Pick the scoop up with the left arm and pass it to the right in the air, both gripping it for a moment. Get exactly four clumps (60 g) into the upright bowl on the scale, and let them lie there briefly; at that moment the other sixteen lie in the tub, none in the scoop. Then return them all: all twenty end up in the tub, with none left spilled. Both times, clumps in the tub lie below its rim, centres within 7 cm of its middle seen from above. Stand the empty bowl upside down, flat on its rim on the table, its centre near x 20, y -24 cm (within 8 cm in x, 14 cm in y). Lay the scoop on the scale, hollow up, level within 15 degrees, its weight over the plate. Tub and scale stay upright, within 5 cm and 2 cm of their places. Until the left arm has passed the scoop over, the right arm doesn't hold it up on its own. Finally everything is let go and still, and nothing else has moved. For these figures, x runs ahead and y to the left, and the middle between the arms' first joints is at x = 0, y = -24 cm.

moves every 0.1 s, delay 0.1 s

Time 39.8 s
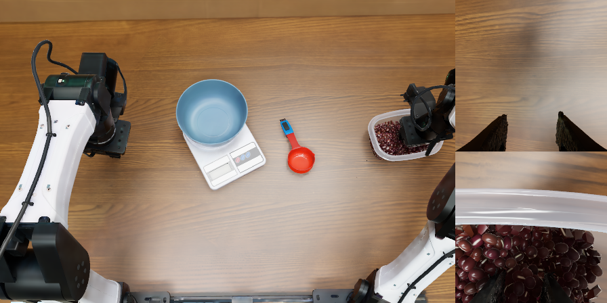C570 R605718337497598518599500517020 L433688319479598502597521489033

R488438504513498498490
R483447501511497499490
R482455500510497500490
R486462507510497501490
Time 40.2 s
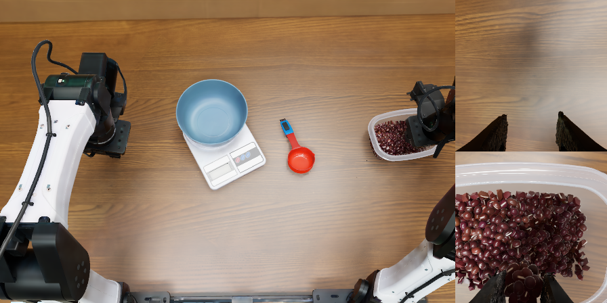C570 R603708333499598518599498517020 L433688319479598502597521489033

R486464509510497501490
R487464509511498501490
R486462510511498500490
R487462511512498500490
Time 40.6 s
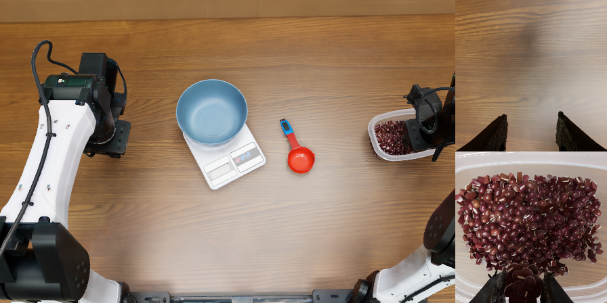C570 R600706329497599515598500518020 L433688319479598502597521489033

R488464511511498501490
R489466510511498501490
R488466511511498501490
R488466512512498500490
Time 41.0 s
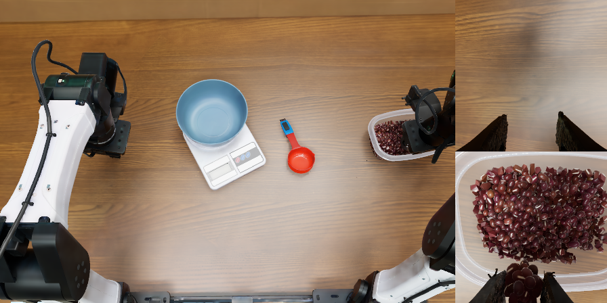C570 R598704327497599514598501519020 L433688319479598502597521489033

R490467513512498500490
R491469513512498501490
R493471514512499501490
R493471515512499501490
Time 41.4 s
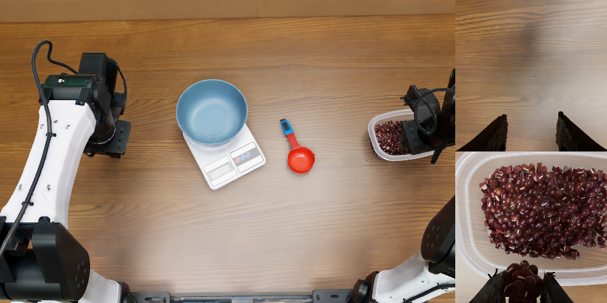C570 R597702326497599514598501520020 L433688319479598502597521489033

R494471515512499500490
R494471515512499500490
R494474514511499500490
R495481513509499501490
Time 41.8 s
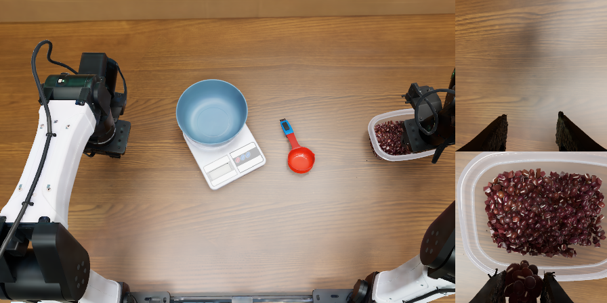C570 R596699327498598517598499520020 L433688319479598502597521489033

R497489510506499501490
R499494508503499501490
R500495506
R500497504
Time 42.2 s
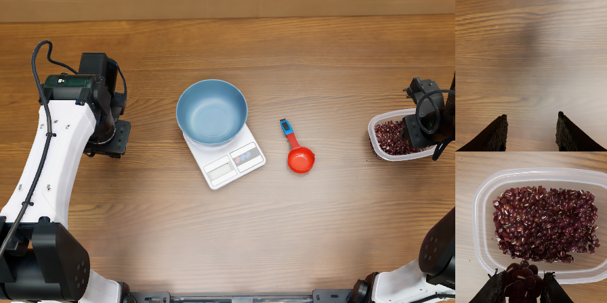C570 R595696329497597523598499520020 L433688319479598502597521489033

hold
hold
R501502499
R501502499
R501502499
R501502499
R501502499
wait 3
R486500502500499500490
R471498505500497501490
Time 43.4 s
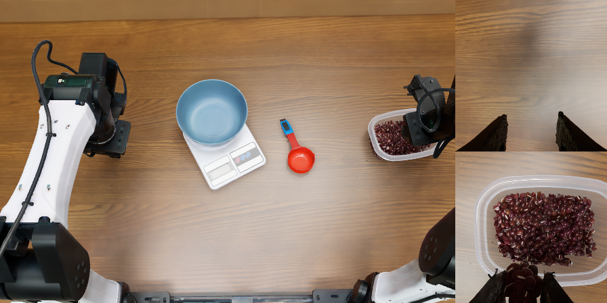C570 R595695330496597524598498521020 L433688319479598502597521489033

R459497507500496501490
R470497504
R472495503501500500490
R469493504502500500490
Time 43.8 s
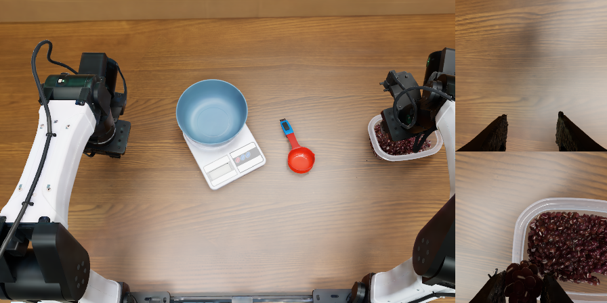C570 R584695333494597523596500527020 L433688319479598502597521489033

R461492505502498500490
R473492503
R474490504503501499490
R471489507503500499490
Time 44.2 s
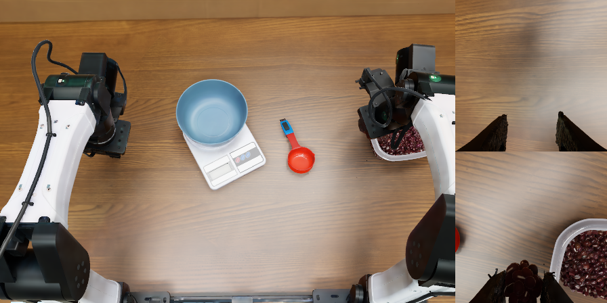C570 R572695335491597522595501532020 L433688319479598502597521489033

R462487509504499499490
R473488508504500499490
R475491507503501500490
R472493508502500499490
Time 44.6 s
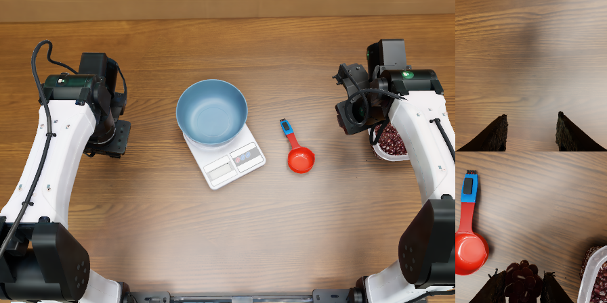C570 R561693337489597524593502536020 L433688319479598502597521489033

R464492510502499499490
R473497507
R474503506499500499490
R472505506499500499490
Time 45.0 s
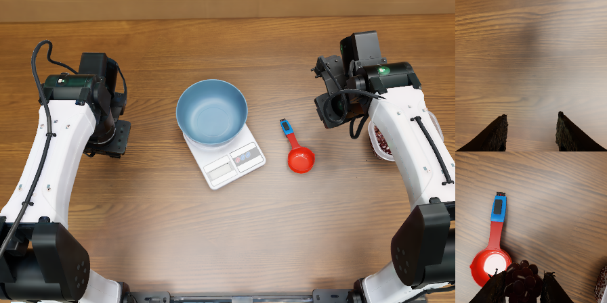C570 R549689340487595527592501540020 L433688319479598502597521489033

R463504508500499499490
R473504506
R474504507500500499490
R472504510500500499490
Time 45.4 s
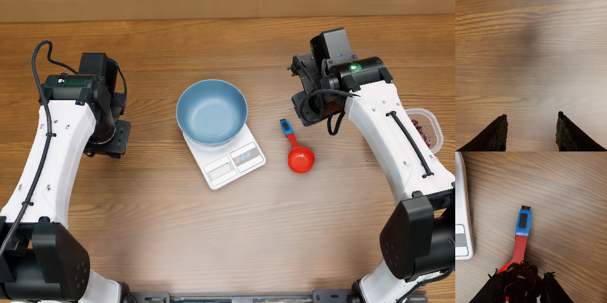C570 R538689341485595527590502543020 L433688319479598502597521489033

R464505511500499499490
R473506507
R474507506499500498490
R472507507500500498490
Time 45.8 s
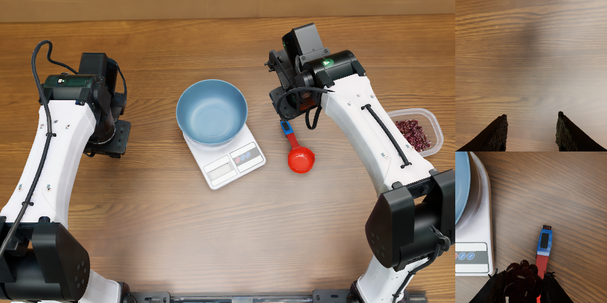C570 R527689344483595527588502547020 L433688319479598502597521489033

R463507509501498498490
R473508506
R474508507500500498490
R472508508500500498490
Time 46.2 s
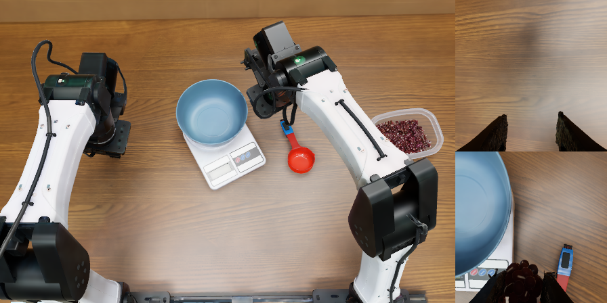C570 R516690347481594527586502551020 L433688319479598502597521489033

R464508510500499498490
R473510506
R474510507500499498490
R472509508501499498490
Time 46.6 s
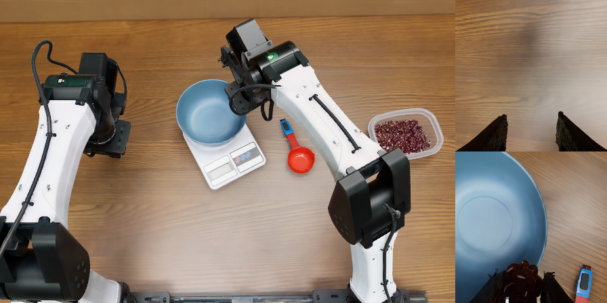C570 R504691349480594527584502554020 L433688319479598502597521489033

R464508511501498499490
R473510505
R475518505499499497490
R475524506498500496490
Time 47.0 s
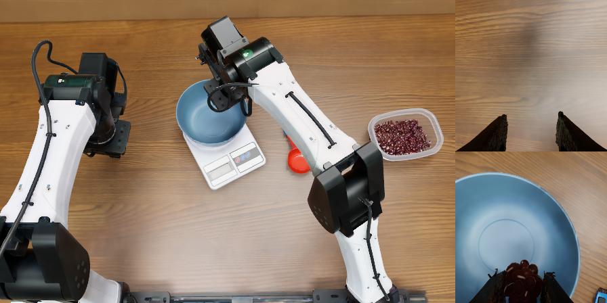C570 R494691351478594527582502557020 L433688319479598502597521489033

R472528508498499496490
R481525504497500496490
R493526501497501495490
R501523502497502496490
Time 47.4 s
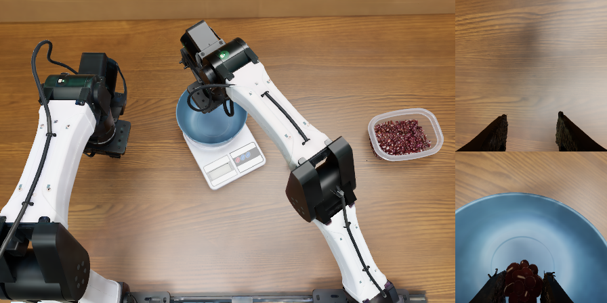C570 R486697353479595524580503560020 L433688319479598502597521489033

R503524502497502496490
R503526502497502495490
R504525501497502495490
R504522501498502496490
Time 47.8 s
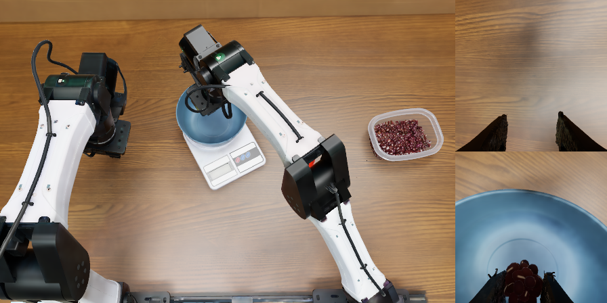C570 R485703353481596521580503560020 L433688319479598502597521489033

R504519501498502496490
R504519501498502496490
R504522500497502495490
R504522500497502495490
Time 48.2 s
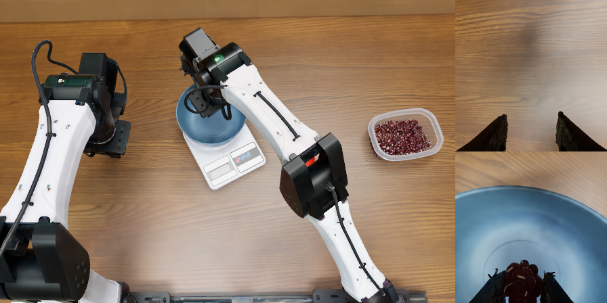C570 R485706353482597519580503559020 L433688319479598502597521489033

R504517501498502496490
R503512501499501497490
R503509501500501497490
R503509501500501497490
